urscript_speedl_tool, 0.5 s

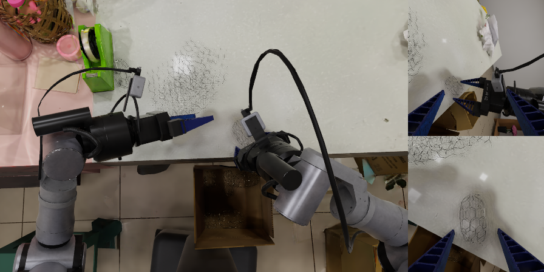R 117 783 110, -25 87 43, 87 0 49, 72. L -10 654 146, 90 29 32, 37 -90 -24, 103. Camera 808, 0 99 16, 100 0 0

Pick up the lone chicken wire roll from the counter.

speedl(in_tool([0.000, 0.001, 0.007, 0.01, 0.00, -0.01]), a=5) # right
rq_move(209) # right
speedl(in_tool([0.000, 0.000, 0.000, 0.00, 0.00, 0.00]), a=5) # left
rq_move(0) # left
